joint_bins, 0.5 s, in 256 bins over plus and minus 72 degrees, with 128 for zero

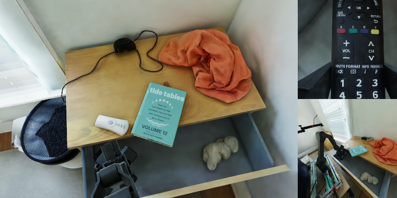R joints 21 122 40 7 -8 -28, 288 132 -115, 20 21 -96, 77 -64 2, 45. Camera 155 2 753, 46 -2 -89, -6 -100 0

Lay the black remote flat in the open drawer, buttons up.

127 157 129 161 124 136 75
